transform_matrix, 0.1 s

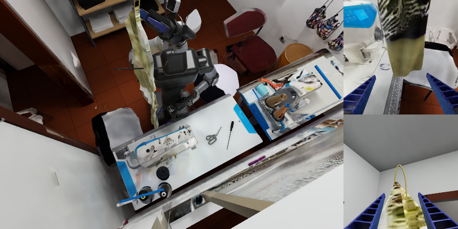R 229 -163 1153, 30 -47 83, -82 -58 -3, 66. L 222 -151 124, 37 -89 -27, -91 -40 5, 103. Camera 743 -173 1588, -35 7 -93, 20 98 0
right matrix: -0.496 -0.815 0.299 0.229 0.670 -0.578 -0.466 -0.163 0.553 -0.031 0.833 1.153; gripper: 0.066
left matrix: 0.156 -0.914 0.374 0.222 -0.226 -0.402 -0.887 -0.151 0.962 0.054 -0.269 0.124; gripper: 0.103

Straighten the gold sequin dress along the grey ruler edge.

right matrix: -0.495 -0.815 0.301 0.229 0.669 -0.579 -0.466 -0.163 0.554 -0.030 0.832 1.153; gripper: 0.028
left matrix: 0.180 -0.913 0.367 0.221 -0.206 -0.400 -0.893 -0.181 0.962 0.085 -0.259 0.113
